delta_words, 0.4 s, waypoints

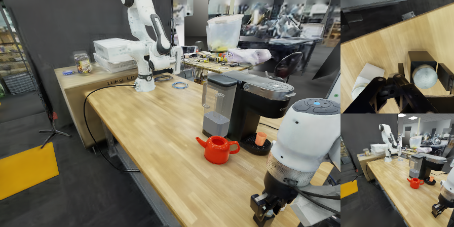R 268 485 266, 0 100 -1, -95 0 -31, 51. Camera 536, -1 50 87, 100 2 0

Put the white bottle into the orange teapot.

R right 2 up 25 away 1 tipaway 0 close 1
